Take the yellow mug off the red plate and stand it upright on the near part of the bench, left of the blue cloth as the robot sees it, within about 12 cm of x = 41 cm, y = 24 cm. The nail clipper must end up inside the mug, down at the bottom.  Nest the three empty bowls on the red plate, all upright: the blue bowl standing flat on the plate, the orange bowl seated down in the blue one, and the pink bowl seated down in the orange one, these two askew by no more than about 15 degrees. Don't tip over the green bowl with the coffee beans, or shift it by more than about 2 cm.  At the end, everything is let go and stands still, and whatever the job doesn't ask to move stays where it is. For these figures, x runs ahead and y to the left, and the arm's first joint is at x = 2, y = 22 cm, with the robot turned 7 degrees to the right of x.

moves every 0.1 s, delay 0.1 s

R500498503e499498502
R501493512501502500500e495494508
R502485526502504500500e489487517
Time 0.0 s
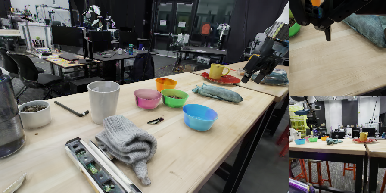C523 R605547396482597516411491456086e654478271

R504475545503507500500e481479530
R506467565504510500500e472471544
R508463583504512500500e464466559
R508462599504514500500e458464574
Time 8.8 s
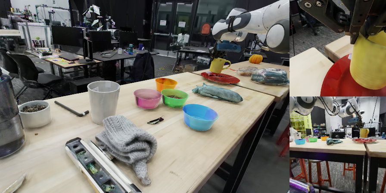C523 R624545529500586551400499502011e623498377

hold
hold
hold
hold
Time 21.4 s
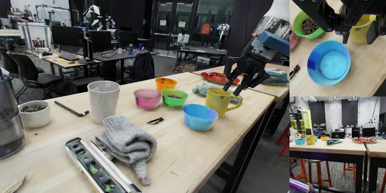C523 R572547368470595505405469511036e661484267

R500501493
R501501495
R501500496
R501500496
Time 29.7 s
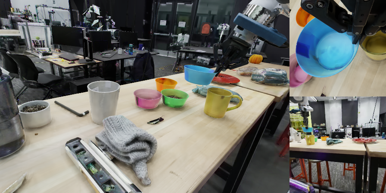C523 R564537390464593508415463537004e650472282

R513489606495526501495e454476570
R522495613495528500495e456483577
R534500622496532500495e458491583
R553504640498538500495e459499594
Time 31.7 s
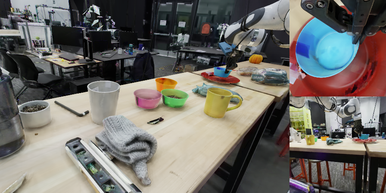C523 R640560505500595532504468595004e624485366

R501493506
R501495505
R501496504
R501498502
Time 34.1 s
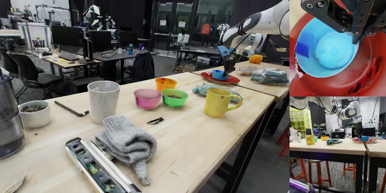C523 R640566507499595532507468595004e624488369

R501509501503499499495
R501507501503499499495
R501506500
R501506500
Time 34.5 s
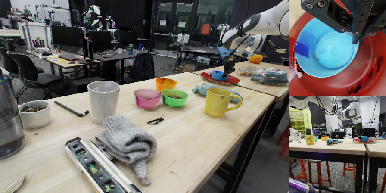C523 R640567507499595532507468594004e624488369

R501506500
R501506500
R501506499
R500505497
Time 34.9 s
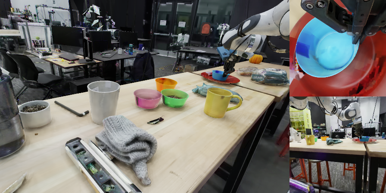C523 R640567508499594534506466594004e624488369

R500505497
R500505496
R500505496499499499523
R500506495499499499523
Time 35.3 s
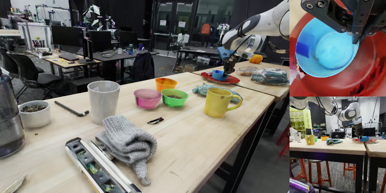C523 R640567508500594535506465594005e624488369

R500495491499499499529
R499479490500499500520
R499460487501500500511
R499446482
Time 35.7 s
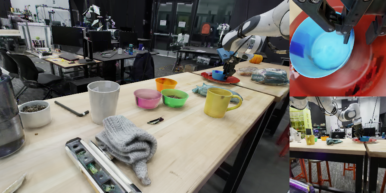C523 R640568507499594534505466594035e624487368

R500455481
R501469482
R502484485
R503493489497500498500
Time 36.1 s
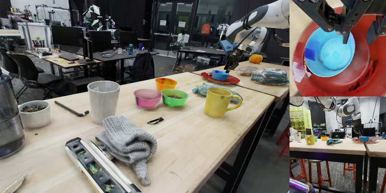C523 R639557504498593536506464593035e625483364

R503496491497500497500
R502494494
R501494496
R500494498
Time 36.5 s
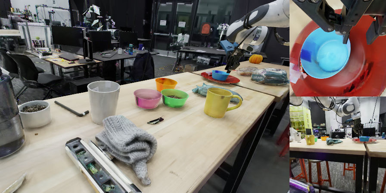C523 R640557502499594534504466594035e625482363

R500497499
hold
hold
hold
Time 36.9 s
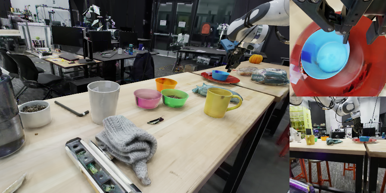C523 R640555502500594534505466594035e625482362

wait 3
R487500498500498501500e498498497
R451500488500493502500e493490487
R399500468499486503500e486480471
R347498440499477503500e482470451
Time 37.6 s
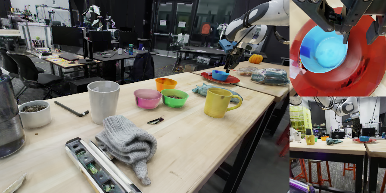C523 R634556500498594533502467594035e623481360

R375496446500481503500e487473456
R361494421501477502500e490469443
R416495441502484501500e498477457
R397497415502479500500e501475446
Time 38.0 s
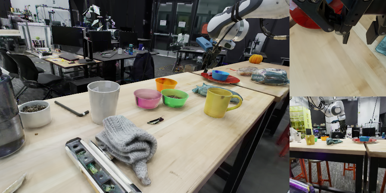C523 R590556484489595528482470594035e618474350

R383498390503473499500e505474436
R409498410504479500500e506480448
R411498398505478499500e511481444
R433499405505479499500e515485449
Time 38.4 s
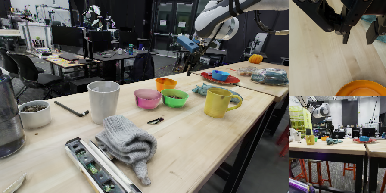C523 R557556456485596525460471587035e617468335

R453500422505483499500e514489458
R475499452505489500500e511493471
R495498481504495501500
R505498500504499501500
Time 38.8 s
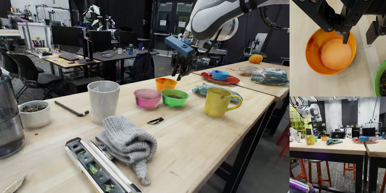C523 R540557432482596524445471578035e619465325

R506498508503500501500
R502498508503500502500
R499497507503499502500
R498498505
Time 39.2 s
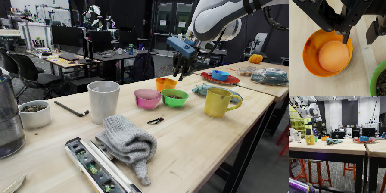C523 R542556432482595525445469578035e620465323

R498498502
R499499501
hold
hold
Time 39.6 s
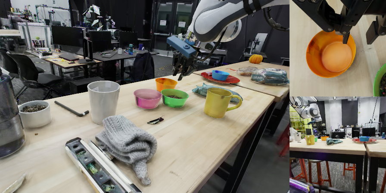C523 R542556433481595527445467577035e620465323

hold
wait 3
R498510501
R497518502
R496523503
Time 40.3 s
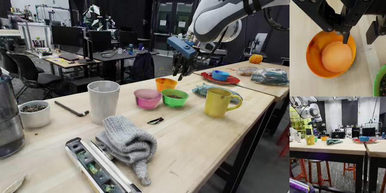C523 R542557433481594527445467577035e620465323

R495525505
R494520506
R494517506
R494514506
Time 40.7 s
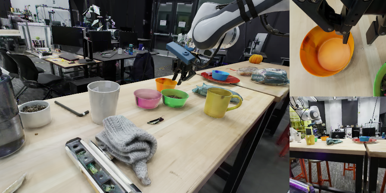C523 R542562434481595527445467577035e619465325

R494513506
R494513506
R494513506
R494513506
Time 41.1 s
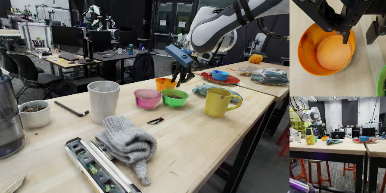C523 R541565434481594527445467577035e618466327

R495511506
R495508505
R496506504
R496504504500500500464
